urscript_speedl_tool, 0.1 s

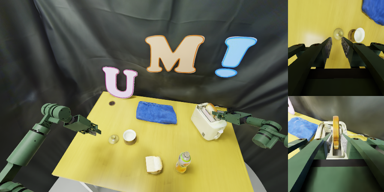R 499 731 614, -24 61 75, 95 0 30, 24. L -298 765 476, 34 91 23, 93 -36 7, 28. Base. Camera 923, 0 68 73, 100 0 0

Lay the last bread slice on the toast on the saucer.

speedl(in_tool([0.018, 0.006, -0.006, -0.02, 0.00, -0.02]), a=5) # right
rq_move(231) # right
speedl(in_tool([0.000, 0.000, 0.000, 0.00, 0.00, 0.00]), a=5) # left
rq_move(171) # left
set_base([0.000, 0.000, 0.00])
